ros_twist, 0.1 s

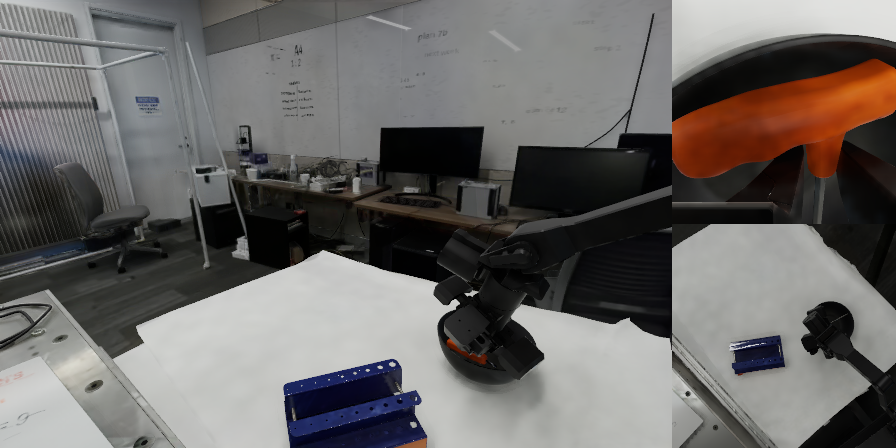R 463 9 66, 33 -21 -92, 92 -16 36, 11. Camera 250 522 475, 71 -63 -32, -67 -74 -3

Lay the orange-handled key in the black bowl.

twist: {linear: {x: 0.002, y: -0.004, z: -0.002}, angular: {x: 0.00, y: 0.00, z: 0.00}}
gripper: {position: 0.030}
